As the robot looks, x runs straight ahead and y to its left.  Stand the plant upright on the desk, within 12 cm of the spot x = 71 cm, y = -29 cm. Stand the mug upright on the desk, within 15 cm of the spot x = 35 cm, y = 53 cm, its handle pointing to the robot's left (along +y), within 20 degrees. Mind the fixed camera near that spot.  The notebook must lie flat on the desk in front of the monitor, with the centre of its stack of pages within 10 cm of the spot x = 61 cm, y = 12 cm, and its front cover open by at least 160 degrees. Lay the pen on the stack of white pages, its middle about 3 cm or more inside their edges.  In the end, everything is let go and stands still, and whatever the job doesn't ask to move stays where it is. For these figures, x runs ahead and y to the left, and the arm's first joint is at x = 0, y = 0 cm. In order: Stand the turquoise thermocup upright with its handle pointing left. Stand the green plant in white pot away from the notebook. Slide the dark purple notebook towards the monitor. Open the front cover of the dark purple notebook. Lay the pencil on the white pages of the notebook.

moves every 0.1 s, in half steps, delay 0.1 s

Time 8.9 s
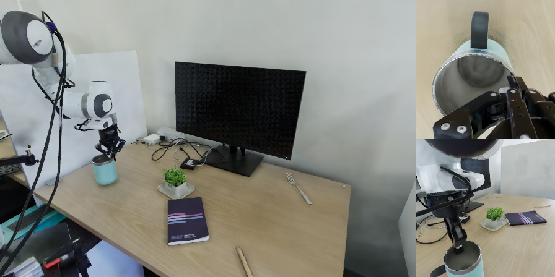C524 R391633484500600497581502559005e387501387

R492500527506502499495
R492498527508502499495
R492498525506502499495
R492498525506502499495
R492500523506500499495
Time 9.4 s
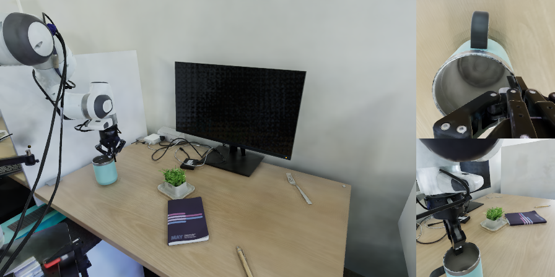C524 R391634485500600497581502558005e387502388

R495500518
R497502510
hold
hold
hold
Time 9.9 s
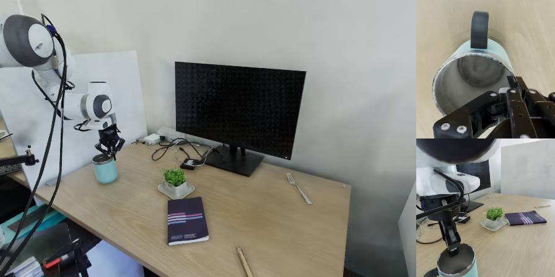C524 R390634488500600500581500558005e386503389

hold
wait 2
R500500498500500500529
R500500498500500500529
R500500496500500500526
R500502496500500500516
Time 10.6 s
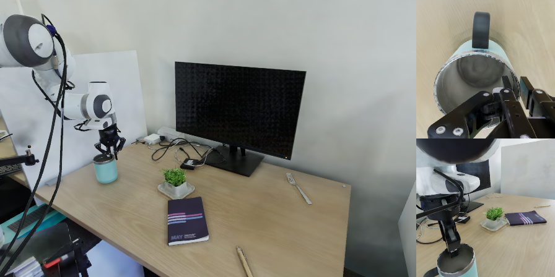C524 R390633488501600500581499558017e386503389

R500502496500500500507
R500502496
R500502494
R500502494
R500502494
R500502496
R500500496
hold
R502474498
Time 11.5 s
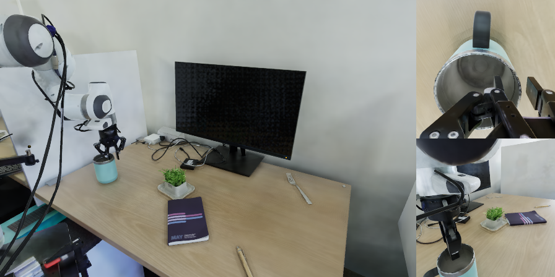C524 R390634488501600500581499558034e386502388

R502448498
R527410488500498500500
R550380474
R596394450496490502514
R632420431494484501514
R655456419494480503520
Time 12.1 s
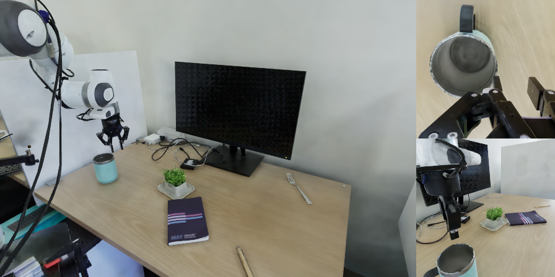C524 R399620487502600503581497558042e388496383

R660482415494480503511
R655492417496480504519
R647492424496478504510
R644490430498478506519
R644488436500478506510
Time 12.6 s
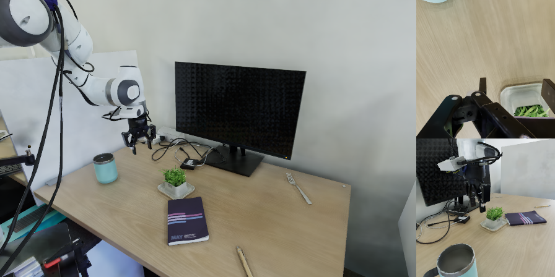C524 R432617473502600500575498566067e399492376

R639488439501480506517
R633488443502480504508
R606488457502482504511
R581488471502484504500
R543488492502488504500
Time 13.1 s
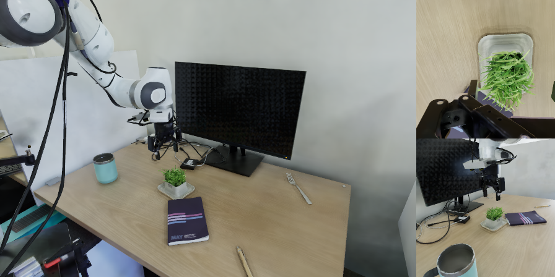C524 R459617461502600499570499572087e407491372

R518490505502490504500
R501492512502492504500
R497492512500492504500
R497494512500494504500
R497494512500494504500
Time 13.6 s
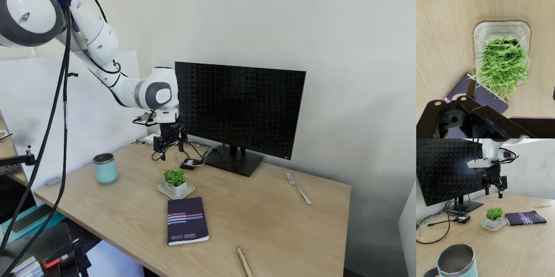C524 R463616459502600500568499573088e409491371

R495494510500494504500
R496498506
R498502504
R500504502
R500504500
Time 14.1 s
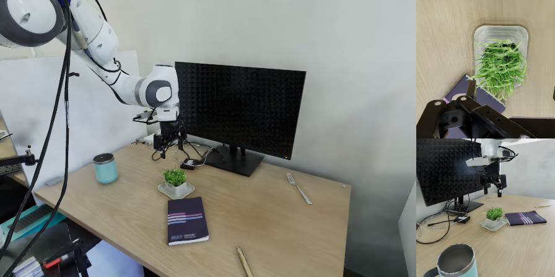C524 R463615461501600500566499575088e409492371

R500504500
hold
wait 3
R502524496
R504548494
R509586493
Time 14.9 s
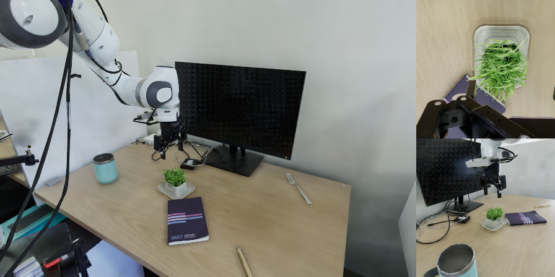C524 R463616460500600499566500575088e410493372

R515616493
R516630495
R516632497
R516614499
R516594505
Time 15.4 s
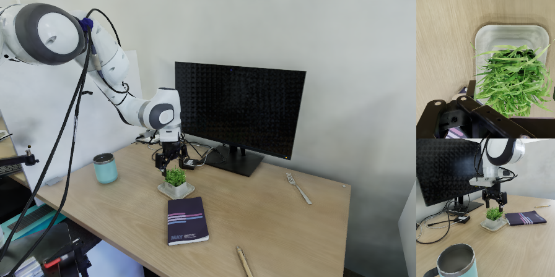C524 R463637458499600498566502575088e414501378

R517570507
R517556509
R515534509
R515518507
R513506507504498498460
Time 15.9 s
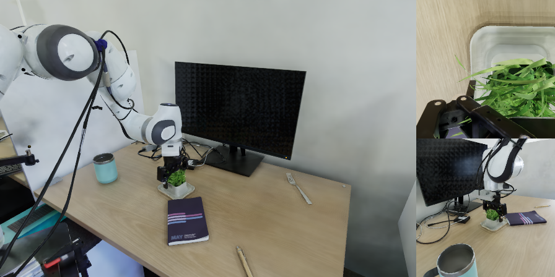C524 R463649458499600498566502575088e416509382

R514500505504498498460
R512498503504498498460
R510500501504500498460
R508502501504500498460
R504502500504500498460
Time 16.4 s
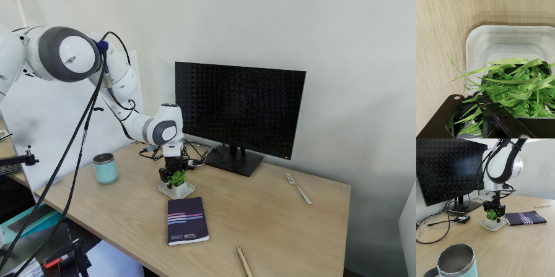C524 R464650459499600499565501576063e417509382

R500502500502500498460
R496502498502500500460
R496502498
R494502498
R494502498
R494502496
R494502496
R494502496
R494502496
R494502496
R494502496
R494502496
R494502496
R494502496
R494478496
R494452496
R501406492
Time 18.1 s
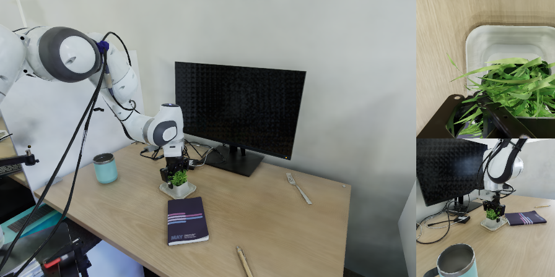C524 R465649460500600500565500576063e417509382

R503360486
R539366447
R570388409
R598432378494500503490
R614468363494500503490
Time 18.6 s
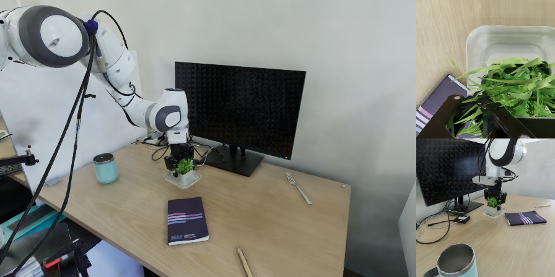C524 R471634458501600503565497576063e416501376

R618486363494500503490
R615492371496500504490
R612490381
R614490387
R617494391
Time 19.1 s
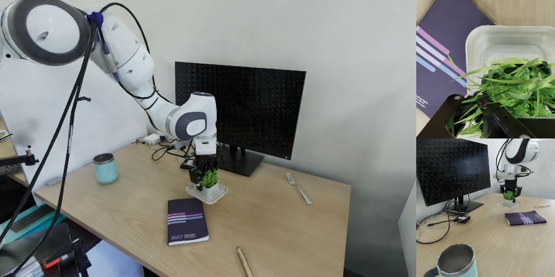C524 R499633431501600502565498576063e426499366

R623496394
R629498398
R631500398
R633500401
R634500403
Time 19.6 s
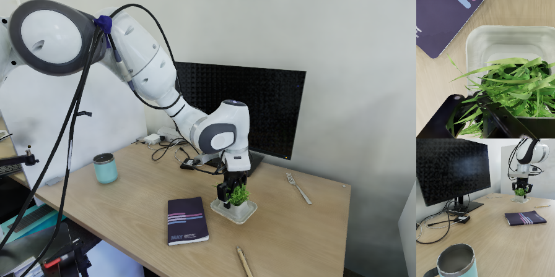C524 R522634408502600502565497576063e436503358

R636500403
R638502403
R638502405
R636504407
R612520429
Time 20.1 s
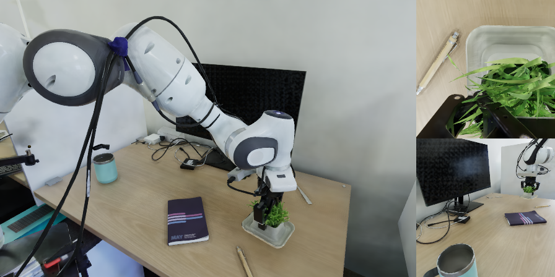C524 R547635386501600502566498575063e446513350

R588538451
R556550483
R530556504
R515544513
R511530515
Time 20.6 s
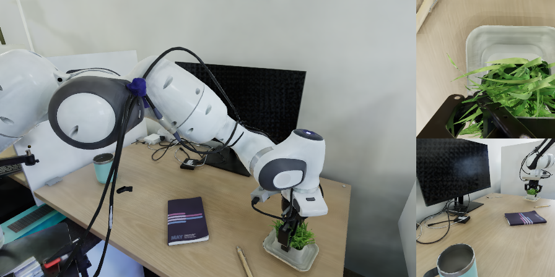C524 R559644376501600502566498575063e454527346

R511518513
R511514513
R509504511
R507498511
R503498508
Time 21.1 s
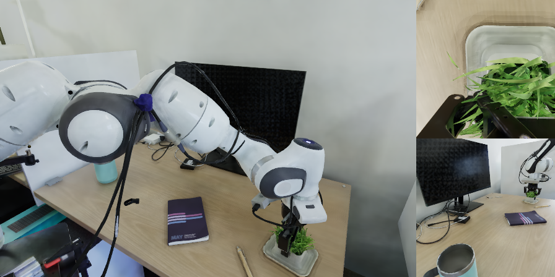C524 R560649377501600502565498576063e455532347

R501500508
R501500508
R501500508
R499500508
R500498506
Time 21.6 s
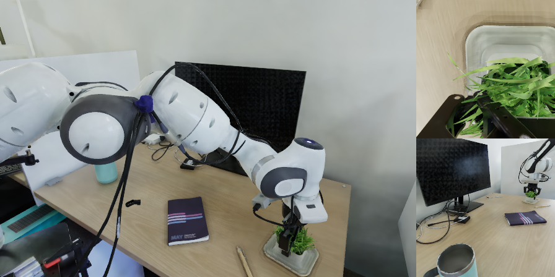C524 R560649377501600502565498576063e455533347

R498498506
R498498504
hold
hold
R500498496
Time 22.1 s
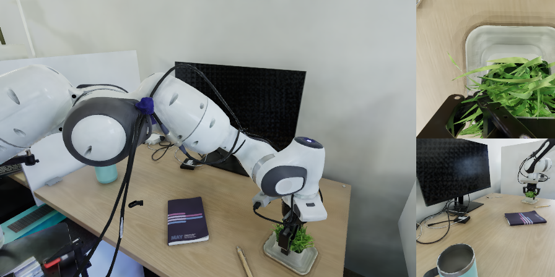C524 R560649378500600501565499576063e455534348

R500498496
R500498496
R500498496
R500498496
hold
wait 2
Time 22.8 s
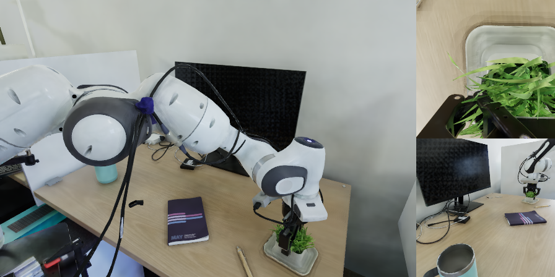C524 R560650378500600501565500576063e455534348

hold
R500498502500500500526
R500498502500500500526
R500498500500500500526
R500498500500500500518
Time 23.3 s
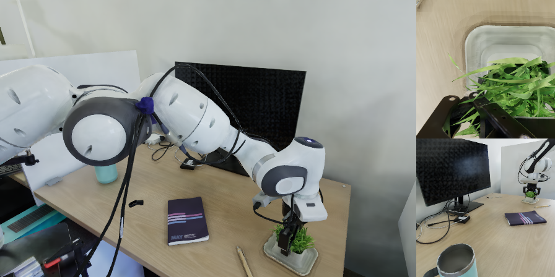C524 R560649378500600501565500576070e455534348

R498498500500500500508
hold
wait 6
R498472500
R498446500
R494400500
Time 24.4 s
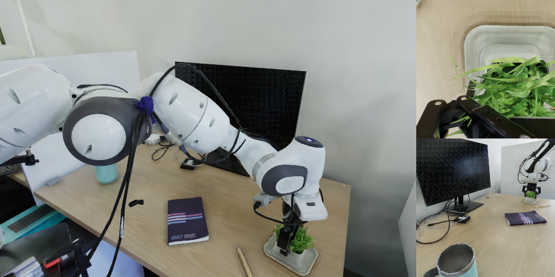C524 R561648378500600501565499576088e455533348

R488364497
R468364495498498502500
R448378494
R430418492496470504500
R418450491496444504500
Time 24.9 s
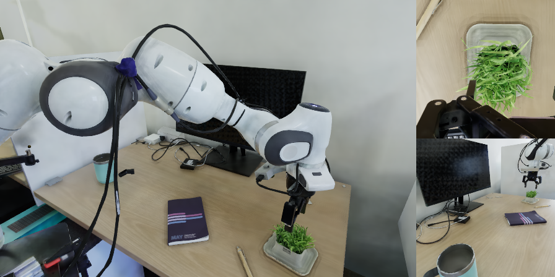C524 R562628380501600502565498576088e452522347

R408478490496424504500
R404492494498414502500
R398502496500408500500
R394506497502406498500
R390508495504406498500
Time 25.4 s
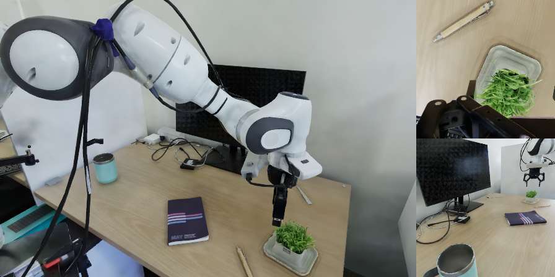C524 R546622380498600499526502597088e444507345

R390506495504406496500
R390504495504404496500
R392504495502404496500
R392502495502404496500
R392502497502404496500
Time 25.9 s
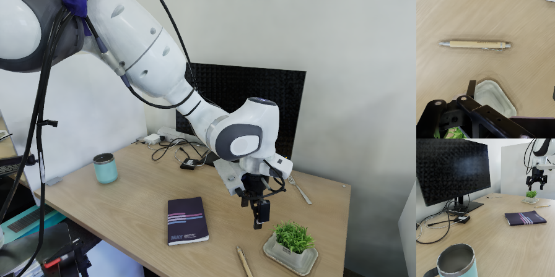C524 R530625381498600499476500597088e438497342

R392502497504404496500
R392502497504406494500
R394502497504406494500
R396502497504406494500
R396500497504404494500
